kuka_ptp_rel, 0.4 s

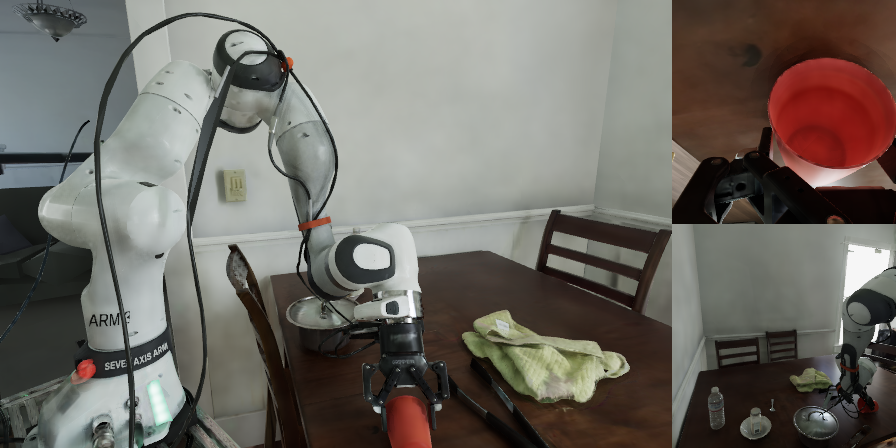R joints 18 39 -48 -142 -5 159 115, 295 -339 41, -37 -38 -85, 71 -70 0, 76. Camera -137 -623 498, 68 70 -22, 71 -71 -3

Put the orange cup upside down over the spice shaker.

PTP_REL {A1 -0.02, A2 0.19, A3 0.10, A4 0.37, A5 -0.33, A6 -0.62, A7 0.20}
GRIP(88.4)
